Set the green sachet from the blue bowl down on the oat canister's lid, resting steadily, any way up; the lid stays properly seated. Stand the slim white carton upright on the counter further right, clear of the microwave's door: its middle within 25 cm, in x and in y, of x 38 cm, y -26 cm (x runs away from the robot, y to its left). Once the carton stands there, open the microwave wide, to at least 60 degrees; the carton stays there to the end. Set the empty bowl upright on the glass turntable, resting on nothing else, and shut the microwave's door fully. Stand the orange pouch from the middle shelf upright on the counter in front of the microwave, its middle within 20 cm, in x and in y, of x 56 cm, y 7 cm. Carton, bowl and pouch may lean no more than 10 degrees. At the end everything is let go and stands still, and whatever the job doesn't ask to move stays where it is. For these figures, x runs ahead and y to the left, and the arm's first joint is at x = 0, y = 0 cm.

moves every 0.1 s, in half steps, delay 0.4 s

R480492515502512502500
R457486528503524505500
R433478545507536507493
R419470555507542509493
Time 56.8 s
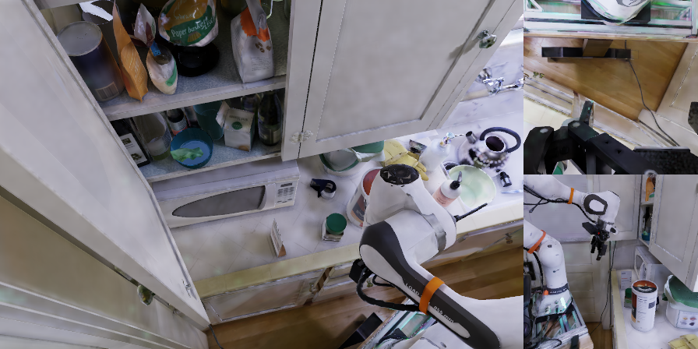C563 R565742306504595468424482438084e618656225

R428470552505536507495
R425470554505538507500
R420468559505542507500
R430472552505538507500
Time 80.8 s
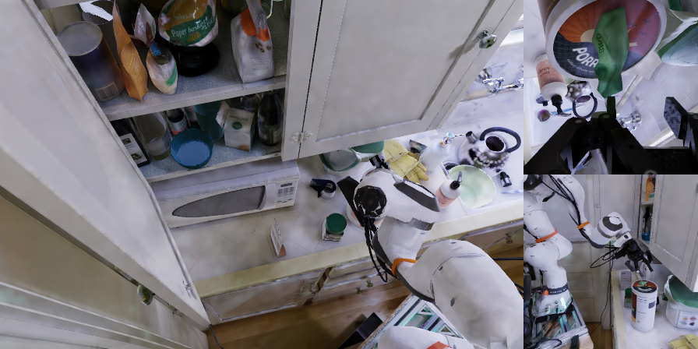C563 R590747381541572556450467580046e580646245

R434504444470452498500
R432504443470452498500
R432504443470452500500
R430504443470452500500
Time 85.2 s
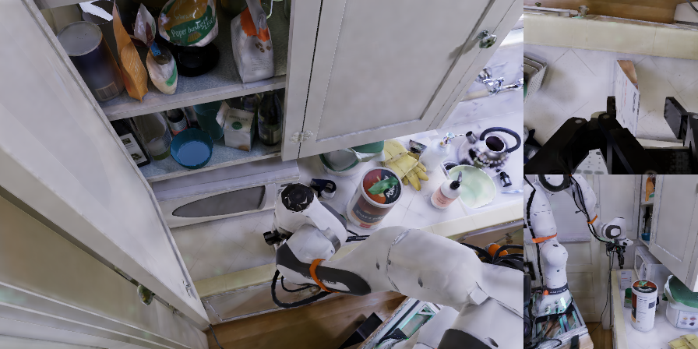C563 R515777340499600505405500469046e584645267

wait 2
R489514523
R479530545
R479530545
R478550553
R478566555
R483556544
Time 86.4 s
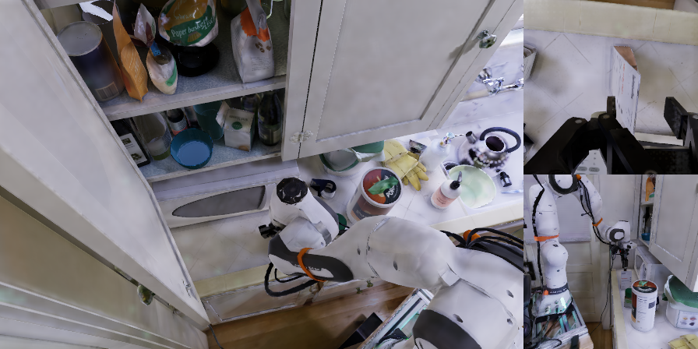C563 R511783347498600505405499469046e576647274

R499536506
R497530504
R497528504
R498526502
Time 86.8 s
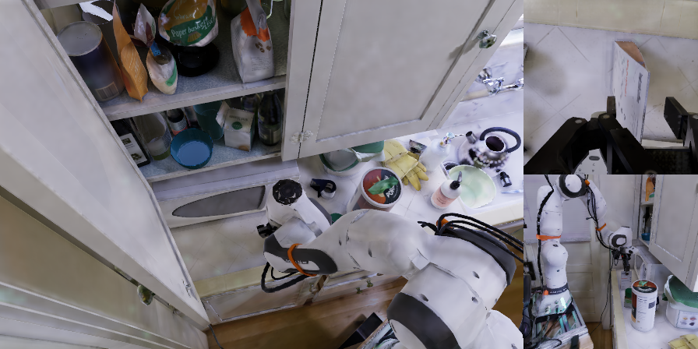C563 R510792350498600505405500469046e569650280

R498518502
R498516500
R496516499
R496516499
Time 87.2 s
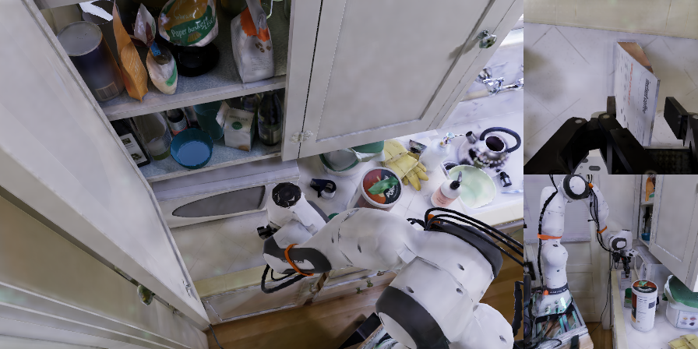C563 R510797350499600505405500469046e566652283

R496518499
R496514499
R496510499
R496504499500498500460
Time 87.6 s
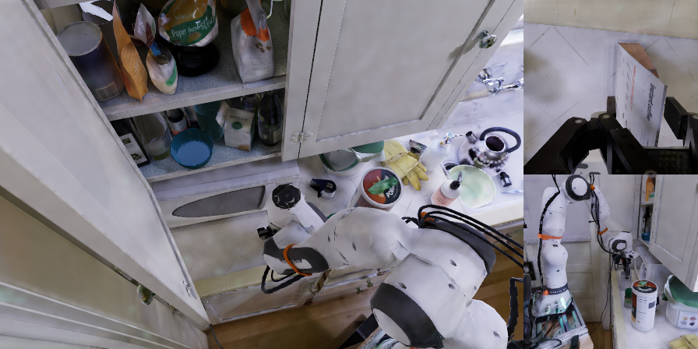C563 R510800350499600505405501469046e564653284

R496500499500498502460
R496500499500498502460
R498500498500498502467
R498500498498500500476
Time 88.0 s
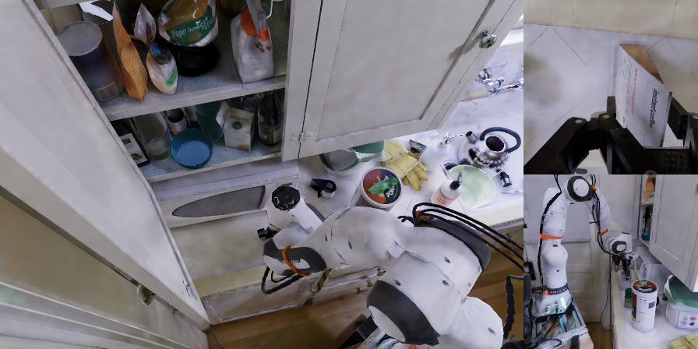C563 R510802350499600505405501469045e563654285

R500500498498500500482
R500500498500500500482
R500500498500500500482
hold
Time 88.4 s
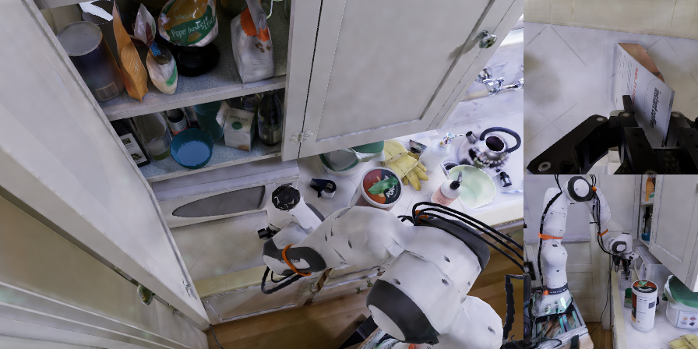C563 R510802351498600505405500469018e563654286

hold
hold
hold
hold
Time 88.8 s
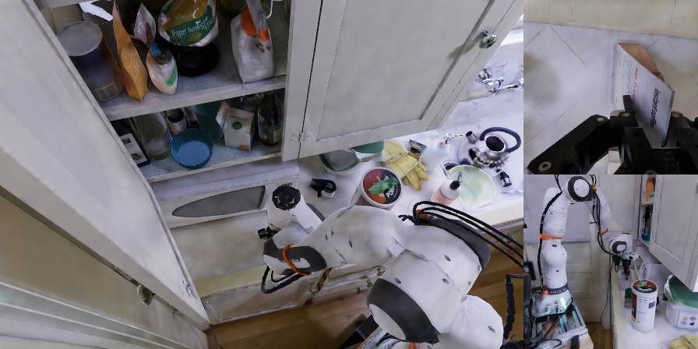C563 R510802351498600505405500469018e564654286

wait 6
R512474502
R521450505500502500490
R551450514500506500490
R579454516498510498490
R589466513498508498490
R596478510498508498490
R588484505498508498490
R578486504498506498490
R564488502500506500490
